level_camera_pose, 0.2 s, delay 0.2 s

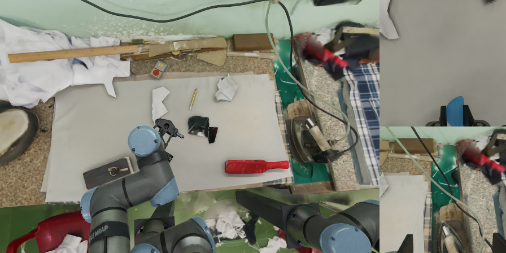R 545 415 152, -3 87 50, 100 -1 7, 88. L -89 767 65, 0 100 0, 84 0 -54, 21. Camera 850, 4 98 21, 100 -4 0
R636604288497587550600499507088 L478692266500600500584500446021

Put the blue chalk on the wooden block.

L438691250500600500557500418000
